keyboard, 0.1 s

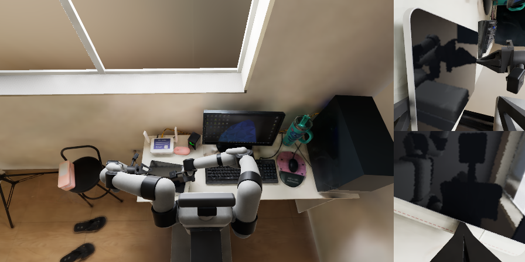R -53 1272 403, -5 100 -6, -18 5 98, 0. L -293 1247 437, 93 36 7, 36 -93 -7, 88. Camera 1300, 0 86 51, 100 0 0

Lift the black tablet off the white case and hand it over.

R> a2 L> d1
